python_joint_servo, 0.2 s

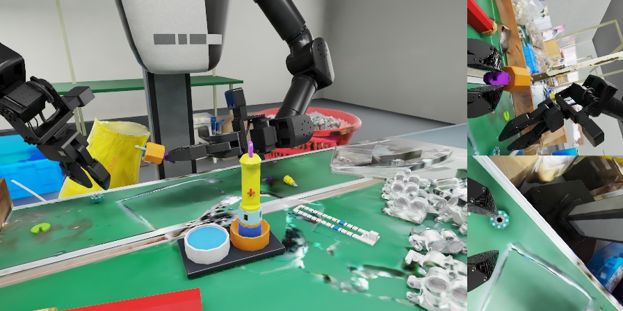R joints 10 -82 41 -119 22 -16 49, 110 -262 55, -26 34 -90, 71 70 6, 49. L joints -20 36 -75 -80 11 -41 -15, 247 -105 150, 8 -100 -3, -96 -7 -27, 18. Camera 835 -222 366, -85 39 -34, 42 91 -2
right.servo_j([0.169, -1.428, 0.720, -2.077, 0.386, -0.276, 0.851])
right.gripper.move(0.049)
left.servo_j([-0.357, 0.629, -1.315, -1.396, 0.198, -0.709, -0.265])
left.gripper.move(0.018)

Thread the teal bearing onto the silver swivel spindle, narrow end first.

right.servo_j([0.182, -1.444, 0.724, -2.082, 0.375, -0.257, 0.836])
left.gripper.move(0.002)
